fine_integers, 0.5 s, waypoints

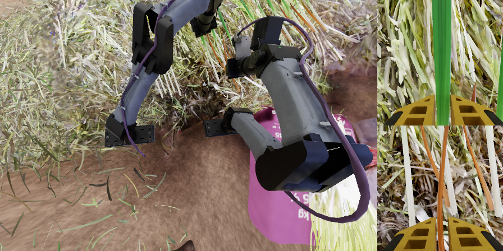R 224 -236 209, 52 4 -85, 9 -100 1, 7. L 458 -143 167, 44 -5 -89, 23 -96 16, 11. Camera -83 -2 655, 19 -7 -98, -10 -99 5
22416,-23575,20871,-30075,-1357,-8444,668,45840,-14326,16655,29282,3958,6776,1059

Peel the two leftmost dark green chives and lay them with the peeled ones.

22893,-26314,22927,-29942,-300,-9147,188,44051,-9549,21110,29157,3850,7173,720
